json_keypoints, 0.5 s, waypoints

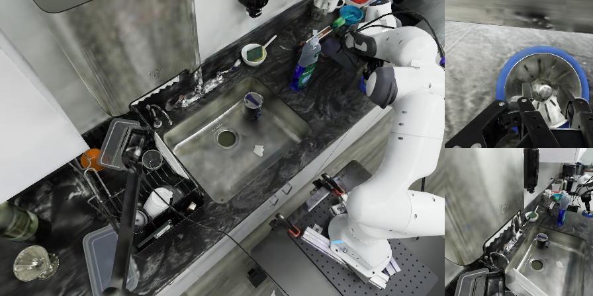R 371 -596 182, -42 -4 -91, -8 100 0, 31. Camera 139 476 1204, 35 -29 -89, -64 -77 0
{"arm": {"points": [421.4, -591.9, 290.3, 372.9, -621.6, 181.7, 368.8, -571.0, 181.5]}}

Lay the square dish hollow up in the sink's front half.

{"arm": {"points": [422.7, -592.6, 293.4, 374.5, -623.0, 184.6, 370.3, -571.4, 184.4]}}
